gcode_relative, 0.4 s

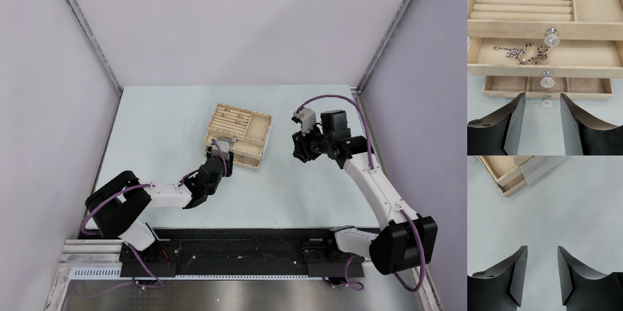R 294 -196 187, 55 44 -71, 63 -78 0, 35. L 316 55 109, 92 -28 -28, -29 -96 1, 40. Camera -181 14 952, 51 1 -86, 0 -100 -1

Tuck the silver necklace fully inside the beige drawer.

T1 G91 G1 X0.0 Y0.0 Z0.0 A0.0 B0.0 C0.0 S35.7
T2 G91 G1 X-0.6 Y-2.3 Z9.3 A-0.6 B-0.3 C-0.2 S39.6
